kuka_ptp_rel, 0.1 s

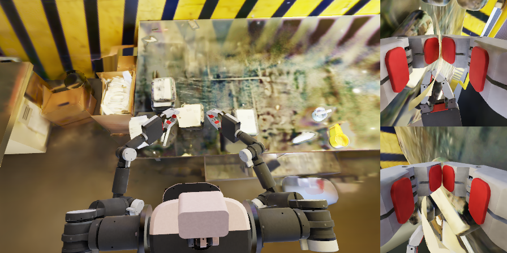R joints -87 105 -114 93 5 -42 -95, 624 -120 62, 71 52 -48, -53 -5 -84, 12. L joints -96 -108 102 -94 -31 47 -54, 613 77 118, 66 -68 -32, 37 -7 93, 10. Camera 72 30 1251, 36 -2 -93, -5 -100 0

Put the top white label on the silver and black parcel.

R: PTP_REL {A1 -0.08, A2 0.13, A3 0.03, A4 -0.25, A5 0.00, A6 0.06, A7 0.01}
R: GRIP(12.1)
L: PTP_REL {A1 -0.06, A2 -0.05, A3 0.09, A4 0.38, A5 0.07, A6 -0.30, A7 0.08}
L: GRIP(9.5)
